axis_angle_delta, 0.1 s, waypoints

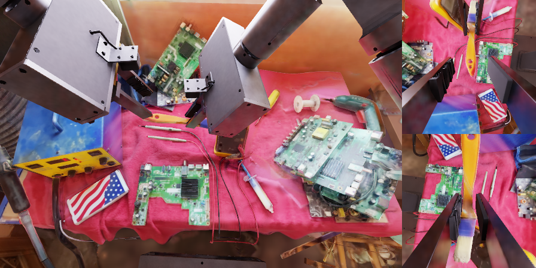R 501 25 198, -7 50 -86, 99 14 0, 17. L 491 104 267, 6 -37 -93, -99 -14 -1, 40. Camera 294 -10 529, 46 4 -89, 4 -100 -2

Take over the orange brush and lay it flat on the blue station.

right position: -0.1 0.1 0.0; rotation: -0.57 -0.58 -0.58 0.2; gripper: 0.0
left position: 0.0 -0.2 -0.4; rotation: -0.61 0.01 -0.79 0.3; gripper: 4.0
